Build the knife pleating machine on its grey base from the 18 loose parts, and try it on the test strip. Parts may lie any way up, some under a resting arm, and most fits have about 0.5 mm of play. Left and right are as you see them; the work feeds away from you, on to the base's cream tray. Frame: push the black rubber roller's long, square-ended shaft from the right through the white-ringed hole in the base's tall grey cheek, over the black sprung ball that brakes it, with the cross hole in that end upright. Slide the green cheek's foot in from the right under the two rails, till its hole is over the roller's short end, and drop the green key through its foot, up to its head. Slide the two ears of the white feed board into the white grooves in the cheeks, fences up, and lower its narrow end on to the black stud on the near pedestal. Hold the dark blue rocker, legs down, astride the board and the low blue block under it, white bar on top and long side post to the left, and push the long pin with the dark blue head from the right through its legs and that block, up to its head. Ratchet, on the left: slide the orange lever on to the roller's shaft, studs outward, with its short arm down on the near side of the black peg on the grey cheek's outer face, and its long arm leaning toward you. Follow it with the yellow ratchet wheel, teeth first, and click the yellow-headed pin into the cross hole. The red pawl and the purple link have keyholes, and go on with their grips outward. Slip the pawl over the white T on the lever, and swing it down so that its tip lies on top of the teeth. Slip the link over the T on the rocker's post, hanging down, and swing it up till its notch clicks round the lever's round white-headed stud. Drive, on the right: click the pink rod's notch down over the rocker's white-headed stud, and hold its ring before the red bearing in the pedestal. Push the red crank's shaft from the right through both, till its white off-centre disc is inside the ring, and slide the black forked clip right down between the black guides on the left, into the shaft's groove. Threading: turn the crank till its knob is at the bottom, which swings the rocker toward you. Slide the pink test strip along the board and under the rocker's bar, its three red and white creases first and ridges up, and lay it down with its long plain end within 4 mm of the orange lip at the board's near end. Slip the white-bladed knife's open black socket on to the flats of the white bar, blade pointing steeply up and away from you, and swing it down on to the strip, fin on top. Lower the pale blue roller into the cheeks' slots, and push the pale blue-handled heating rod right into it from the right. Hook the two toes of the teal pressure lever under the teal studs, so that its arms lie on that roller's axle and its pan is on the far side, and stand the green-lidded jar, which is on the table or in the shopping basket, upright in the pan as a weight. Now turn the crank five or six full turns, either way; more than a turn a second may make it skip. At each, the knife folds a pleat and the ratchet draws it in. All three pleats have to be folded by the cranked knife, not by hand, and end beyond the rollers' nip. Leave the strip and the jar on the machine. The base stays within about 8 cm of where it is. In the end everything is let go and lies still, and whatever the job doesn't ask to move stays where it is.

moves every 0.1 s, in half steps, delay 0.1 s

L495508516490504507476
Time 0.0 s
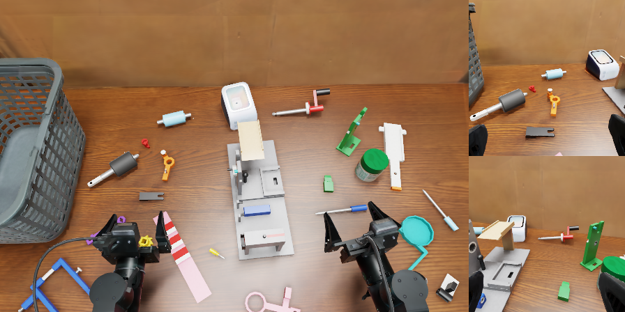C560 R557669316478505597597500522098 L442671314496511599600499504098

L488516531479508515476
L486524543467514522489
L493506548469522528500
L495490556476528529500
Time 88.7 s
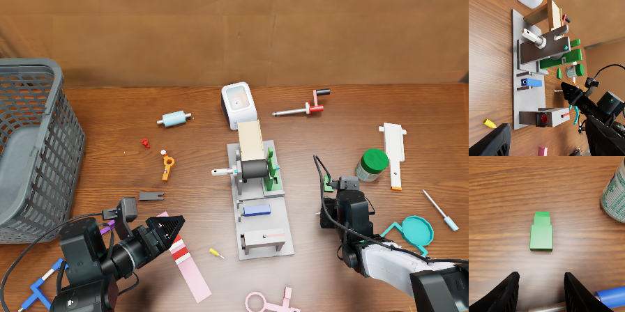C560 R563711337507570572600499492044 L464666307563544564554416505060

R496500540506498502505
R492496538506496502500
R492494538508496502500
R492494538508496502500
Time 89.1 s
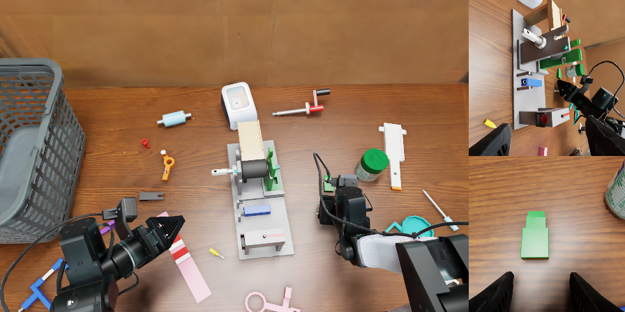C560 R563714341507570571600499491048 L464666307563544564554416505060

R494492530506496500500
R494490530508496500500
R494492530508496500500
R494496530506498502500
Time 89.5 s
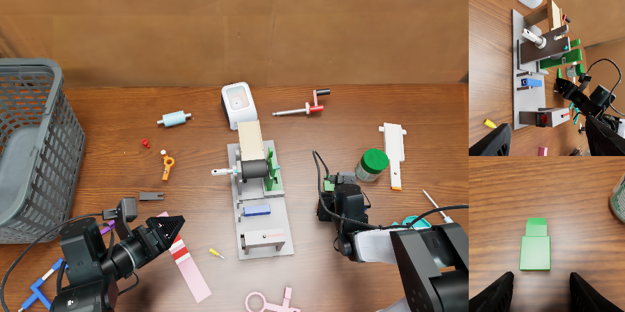C560 R563715344507569572600499492048 L464666307563544564554416505060

R496500528
R495500522
R495500514
R495500510
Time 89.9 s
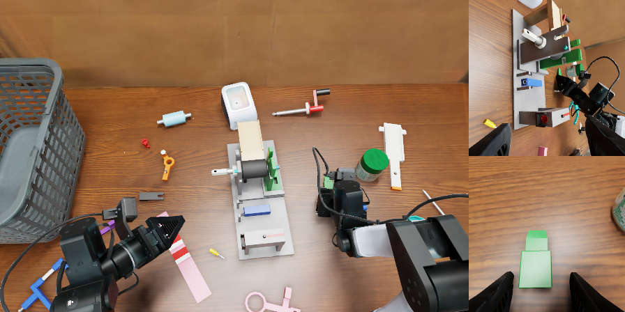C560 R563715346507568573600499491048 L464666307563544564554416505060

R494500508
R494500508
R494500506
R496500504
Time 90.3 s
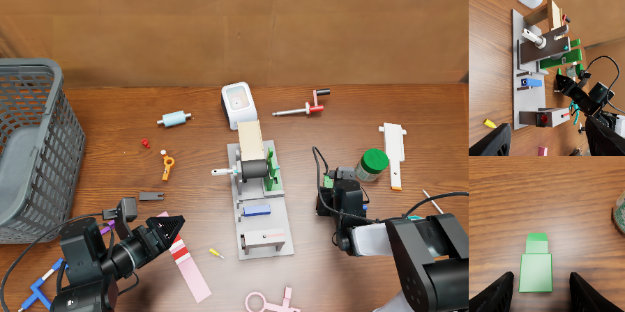C560 R563715347507567574600499491048 L464666307563544564554416505060

R496500502
hold
hold
R498500500500498500472
R498500500500498500472
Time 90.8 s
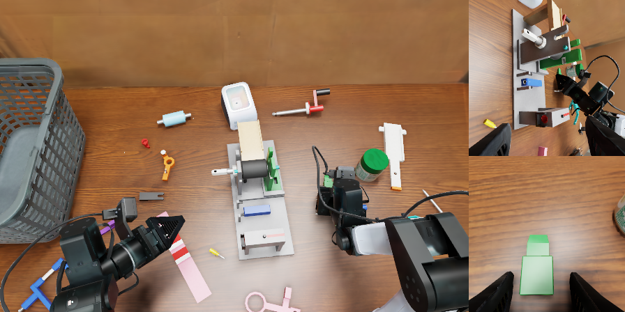C560 R563715347507567574600499492035 L464666307563544564554416505060

R498500498500498500486
R498500498500500500494
R500500498500500500494
R500500498500500500495
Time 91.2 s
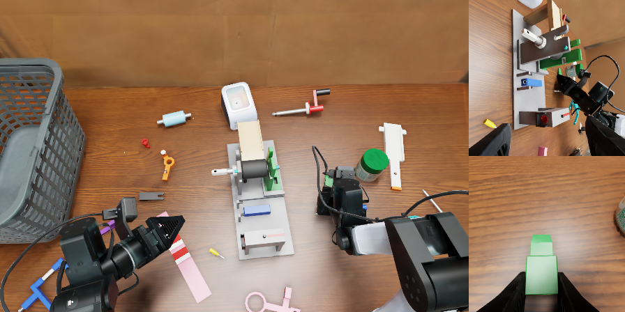C560 R563715347506567574600499492026 L464666307563544564554416505060

R500500498500500500505
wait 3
R500482498500500500490
R500464498
R500448500
R501432512506500500490
R489430525503510510490
